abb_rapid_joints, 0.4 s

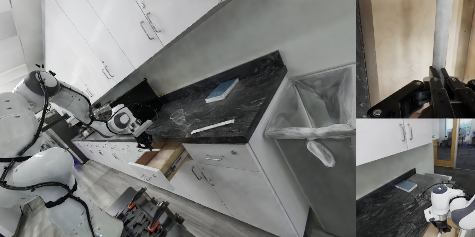R joints 48 30 -11 -124 9 151 -63, 446 330 -22, 0 -3 -100, -100 -6 0, 8. Camera 120 -692 382, 50 81 -30, 62 -58 -53
MoveAbsJ [48.4,29.8,-10.6,-124.0,8.8,151.0,-62.7], vmax, fine, tool0;
g_MoveTo 7.7;

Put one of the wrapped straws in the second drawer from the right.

MoveAbsJ [44.3,39.1,-6.3,-120.9,11.9,158.7,-65.4], vmax, fine, tool0;
g_MoveTo 7.6;
